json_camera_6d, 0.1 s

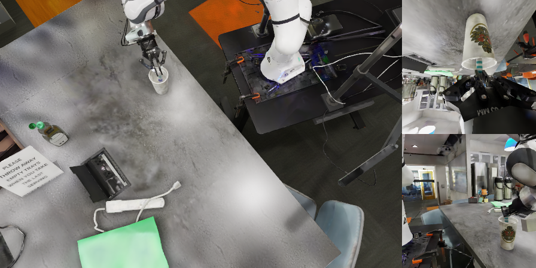R -191 -277 1403, 30 88 36, 93 -36 10, 16. Camera 1429, 1 -30 -95
{"arm": {"position": [-0.191, -0.277, 1.403], "rotation": [-0.217, -0.300, 0.929, 0.928, -0.359, 0.101], "gripper": 0.016}}

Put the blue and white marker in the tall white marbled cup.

{"arm": {"position": [-0.196, -0.269, 1.431], "rotation": [-0.250, -0.303, 0.919, 0.918, -0.377, 0.125], "gripper": 0.000}}
